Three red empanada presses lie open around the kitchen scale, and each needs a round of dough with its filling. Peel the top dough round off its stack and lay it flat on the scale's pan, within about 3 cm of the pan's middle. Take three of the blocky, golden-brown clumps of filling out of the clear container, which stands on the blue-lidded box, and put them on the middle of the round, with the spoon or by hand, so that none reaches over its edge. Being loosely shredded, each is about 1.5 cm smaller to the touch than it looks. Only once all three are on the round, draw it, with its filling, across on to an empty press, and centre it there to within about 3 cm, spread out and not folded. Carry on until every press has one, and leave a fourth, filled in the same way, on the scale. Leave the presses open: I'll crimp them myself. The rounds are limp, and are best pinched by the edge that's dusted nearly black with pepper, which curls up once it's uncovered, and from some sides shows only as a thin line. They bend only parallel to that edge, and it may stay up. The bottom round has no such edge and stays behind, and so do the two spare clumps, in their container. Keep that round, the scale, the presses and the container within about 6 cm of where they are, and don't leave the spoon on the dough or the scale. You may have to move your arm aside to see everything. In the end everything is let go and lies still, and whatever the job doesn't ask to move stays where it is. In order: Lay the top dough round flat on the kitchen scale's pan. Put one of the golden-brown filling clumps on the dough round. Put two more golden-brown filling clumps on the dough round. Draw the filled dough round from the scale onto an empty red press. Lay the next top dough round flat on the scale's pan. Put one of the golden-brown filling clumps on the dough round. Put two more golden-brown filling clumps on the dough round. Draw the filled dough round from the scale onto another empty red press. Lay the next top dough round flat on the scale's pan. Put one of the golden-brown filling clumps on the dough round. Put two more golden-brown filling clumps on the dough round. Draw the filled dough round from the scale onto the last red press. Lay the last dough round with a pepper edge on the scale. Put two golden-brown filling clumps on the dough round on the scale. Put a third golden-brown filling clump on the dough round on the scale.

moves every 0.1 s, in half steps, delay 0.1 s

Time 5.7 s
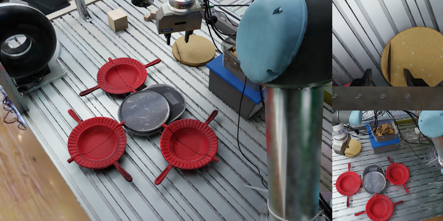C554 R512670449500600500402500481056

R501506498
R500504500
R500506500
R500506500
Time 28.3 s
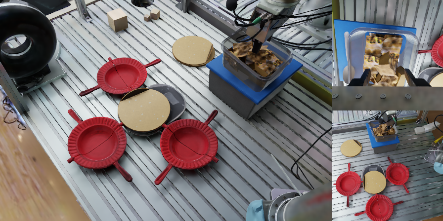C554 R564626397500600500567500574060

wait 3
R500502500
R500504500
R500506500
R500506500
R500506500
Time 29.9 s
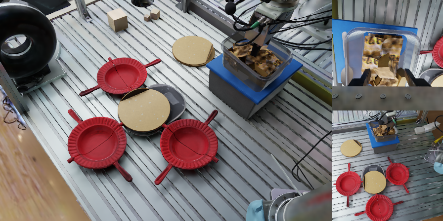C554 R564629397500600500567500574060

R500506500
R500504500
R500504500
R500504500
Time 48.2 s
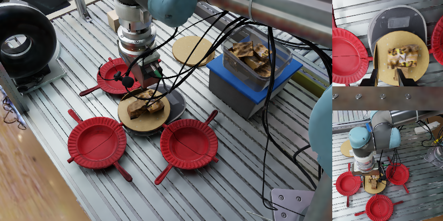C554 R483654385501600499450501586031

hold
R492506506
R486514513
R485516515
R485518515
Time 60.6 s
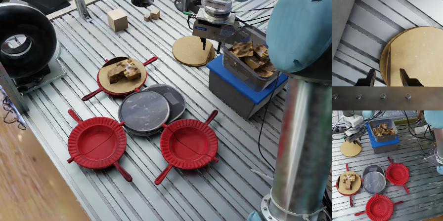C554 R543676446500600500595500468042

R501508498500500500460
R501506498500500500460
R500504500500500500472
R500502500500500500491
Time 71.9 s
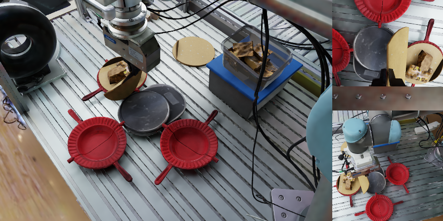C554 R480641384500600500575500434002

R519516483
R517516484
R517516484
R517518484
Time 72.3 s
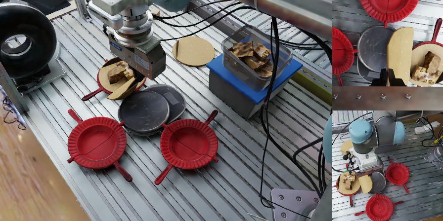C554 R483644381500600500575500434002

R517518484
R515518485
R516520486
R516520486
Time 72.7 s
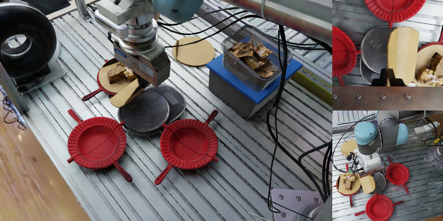C554 R486647378500600500575500434002

R516520486
R515522485
R515520485
R515522485
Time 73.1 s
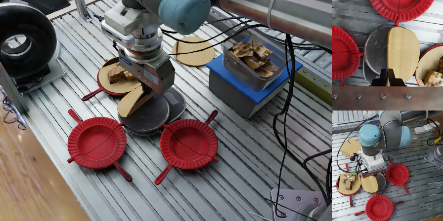C554 R488651376500600500575500434002

R515522485
R514522487
R512522487
R514524487
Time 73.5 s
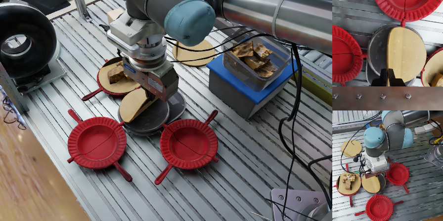C554 R491655374500600500575500434002

R512522487
R513522489
R512524489
R512524489
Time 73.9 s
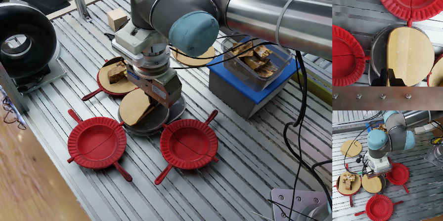C554 R493660372500600500575500434002

R512522489
R514524487
R512524489
R512524489
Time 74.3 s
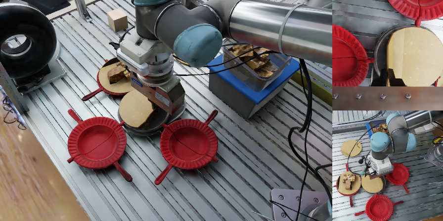C554 R495664370500600500575500434002

R512524489
R512526489
R509524490
R506516493500500500528
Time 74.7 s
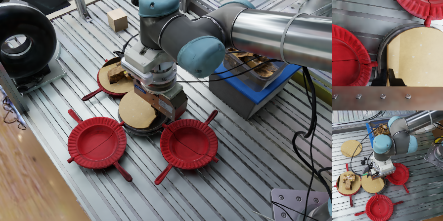C554 R497669368500600500575500434002

R504508495500500500528
R501500498500500500518
hold
hold
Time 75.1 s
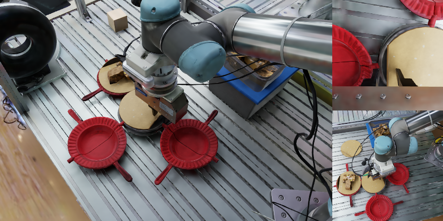C554 R497671368500600500575500434028

hold
hold
R504466501
R506434502
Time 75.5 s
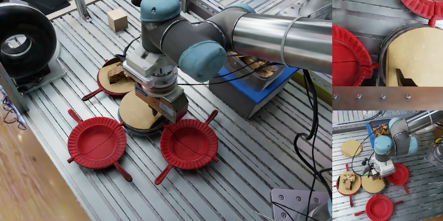C554 R498670368500600500575500434028

R526410518500494500529
R544412529500488500529
R563418543500484500516
R566422546500484500500
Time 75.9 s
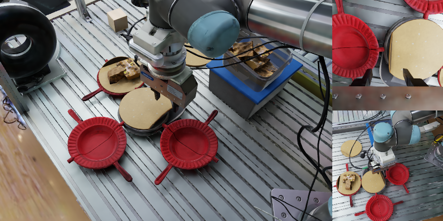C554 R503655371500600500578500437055

R571428549500484500500
R571426549499484502500
R572428547499482502500
R572426547500482500500
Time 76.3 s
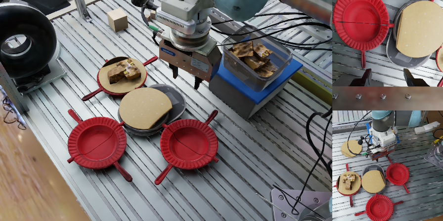C554 R516642380500600500584500446056

R572428547500482500500
R572428547500484500500
R546454530500490500500
R517480513
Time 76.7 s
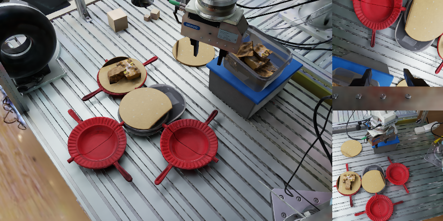C554 R529629388500600499589500455056

hold
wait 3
R530500525
R601498575
R669496615
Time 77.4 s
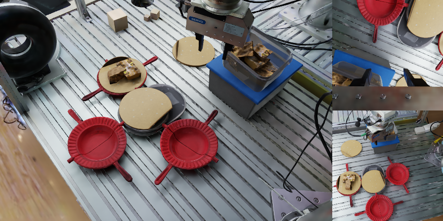C554 R534627392500600500590500456056

R661498598
R588500548
R524500511
hold
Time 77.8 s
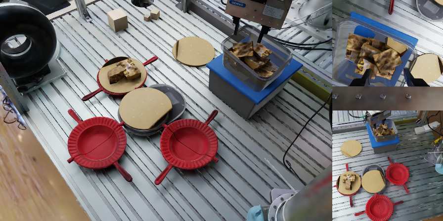C554 R557627406500600500590500456056

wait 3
R500502500
R500504500
R500506500
R500508500
R500508500
R500508500
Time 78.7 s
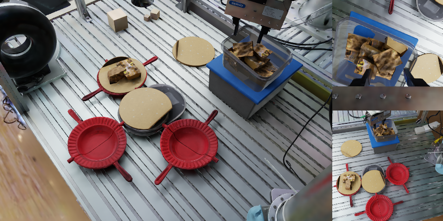C554 R557627406500600500590500456056

R501508498
R501506498
R500504500
R500504500
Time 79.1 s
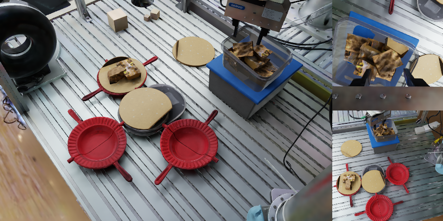C554 R557629406500600500590500456056

R500504500
R500506500
R500506500
R500508500
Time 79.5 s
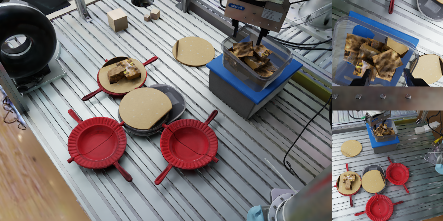C554 R557629406500600500590500456056

R501508498
R500506500
hold
R500502500
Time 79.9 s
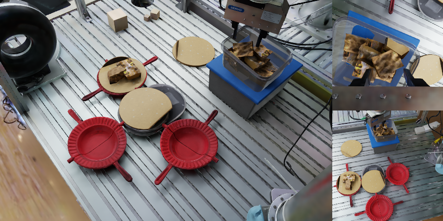C554 R557630406500600500590500456056

R500506500
R500508500
R500506500
R501506498
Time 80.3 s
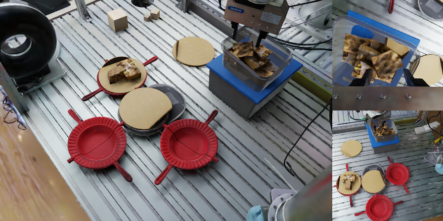C554 R557631407500600500590500456056

R500506500
R500506500
hold
R500504500
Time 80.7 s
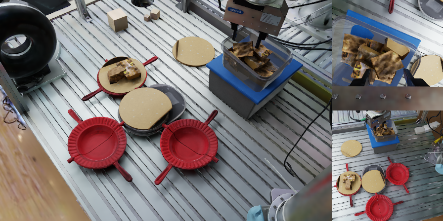C554 R557632406500600500590500456056

R500506500
R500506500
R500508500
R500506500
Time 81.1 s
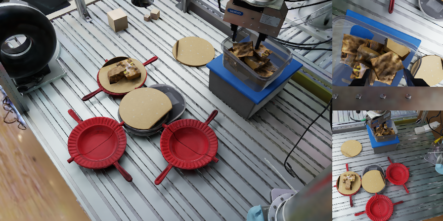C554 R557633406500600500590500456056

R500508500
R500506500
R500504500
R500504500
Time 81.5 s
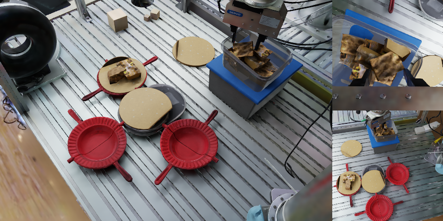C554 R557634406500600500590500456056

R500506500
R500508500
R500506500
R500506500
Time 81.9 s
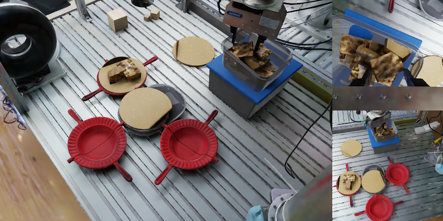C554 R557635407500600500590500456056

R500506500
R501506498
R500504500
R500504500
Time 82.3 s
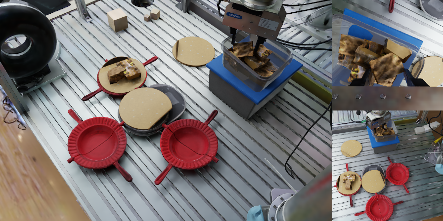C554 R557636406500600500590500456056

R500504500
R500506500
R500506500
R500506500
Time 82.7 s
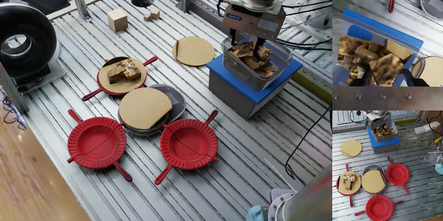C554 R557636406500600500590500456056

R500506500
R500506500
hold
hold
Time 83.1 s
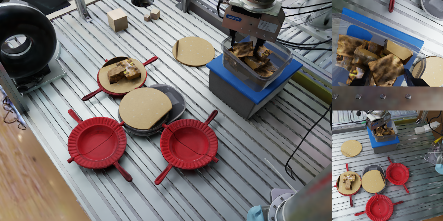C554 R557637406500600500590500456056

hold
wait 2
R500500500502500501460
R500500500502500501460
R500500500500500500460
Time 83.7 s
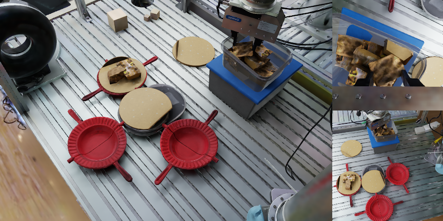C554 R557638406500600500590500456044

R502498501500500500460
R502498501500500500460
R502498501500500500460
R500500500
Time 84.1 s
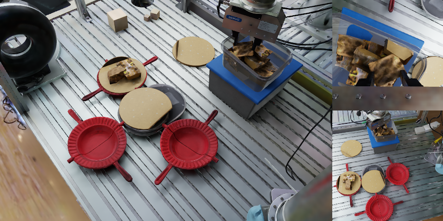C554 R557638406500600500590500456041

R498468499
R496434499
R472412488502512501490
R450414478502524501490
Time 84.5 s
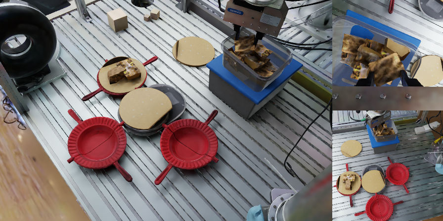C554 R556630406500600500589500455041

R428420467500534500490
R424424466500536500490
R450454478500524500490
R480482490500510500490
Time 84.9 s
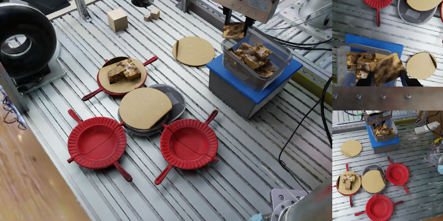C554 R544616401500600500579500439041

hold
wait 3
R482510499
R435540496
R369580484500502500490
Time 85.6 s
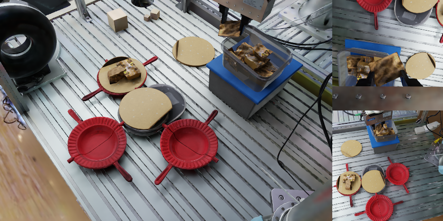C554 R541616400500600500578500437041

R314616460
R286636427500504500490
R283644399500504500490
R305636380500506500490
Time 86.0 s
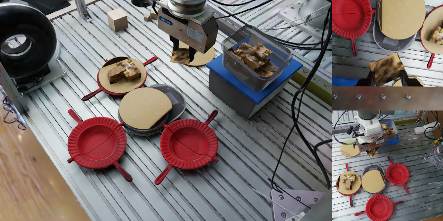C554 R508637391500600500576500435041

R347614386
R405576417
R459534461
R491508489
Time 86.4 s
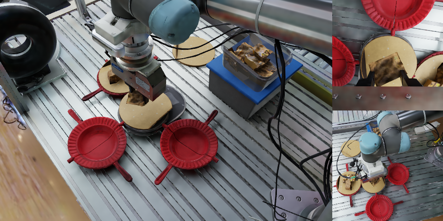C554 R482655374500600500575500434041

hold
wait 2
R501514498
R501526498
R500524500
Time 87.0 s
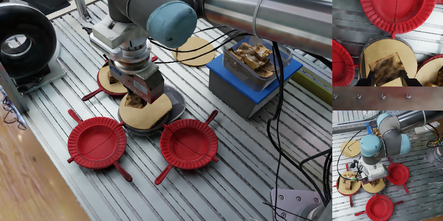C554 R482657373500600500575500434041

R500522500
R500526500
R502524499
R501522498
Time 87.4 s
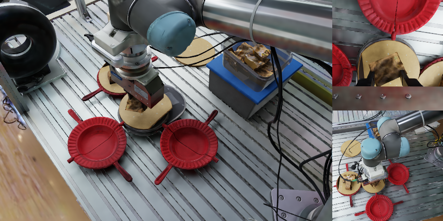C554 R482661373500600500575500434041

R500522500
R500522500
R500516500
R500508500498500499515
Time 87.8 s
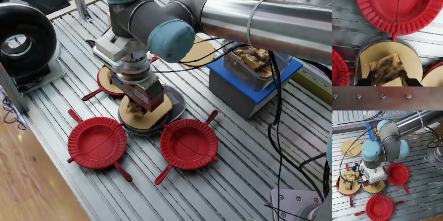C554 R482665373500600500575500434040

R500504500498500499515
R500502500500500500512
hold
hold
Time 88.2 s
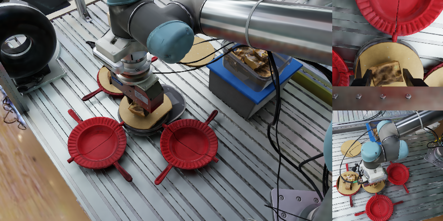C554 R482666373500600500575500434054

hold
hold
R504464501
R508428502
R532404513500488500523
